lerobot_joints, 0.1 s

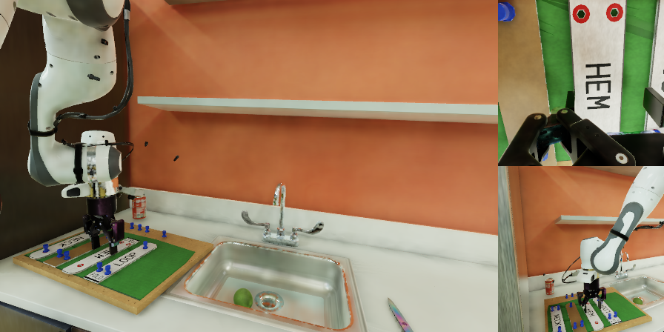R joints -5 21 29 -136 -24 150 -133, 446 220 154, -1 -2 -100, -10 -100 2, 67. Camera -78 -368 532, 95 28 -16, 29 -96 5
{"j1.pos": -5.1, "j2.pos": 21.4, "j3.pos": 29.3, "j4.pos": -135.6, "j5.pos": -23.8, "j6.pos": 150.5, "j7.pos": -132.7, "grip.pos": 80}

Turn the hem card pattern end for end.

{"j1.pos": -4.3, "j2.pos": 23.9, "j3.pos": 28.2, "j4.pos": -134.4, "j5.pos": -25.1, "j6.pos": 152.7, "j7.pos": -132.2, "grip.pos": 80}
